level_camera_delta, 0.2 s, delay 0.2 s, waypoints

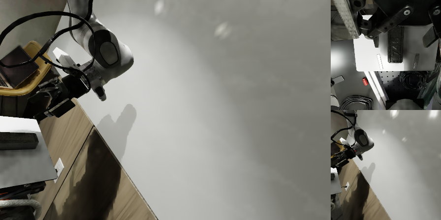R -260 326 455, -40 80 -45, 75 0 -66, 88. Camera 511, 15 24 96, 85 -53 0

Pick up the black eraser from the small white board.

R503500501496499500499
